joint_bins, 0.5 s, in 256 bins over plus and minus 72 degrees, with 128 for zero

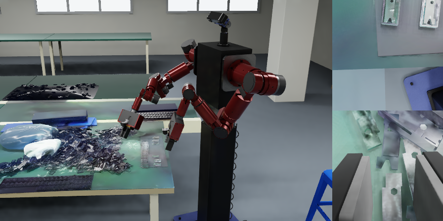R joints 151 -82 3 69 38 -52 -136, 543 -159 18, 51 27 -82, 48 -87 1, 20. L joints -100 -119 128 -117 27 121 -5, 410 237 118, 32 -11 -94, -31 -95 0, 70. Camera 953 1674 855, -33 -88 -34, -94 35 0

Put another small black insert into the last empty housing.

125 127 134 127 126 127 124 35 128 128 128 128 128 128 128 230
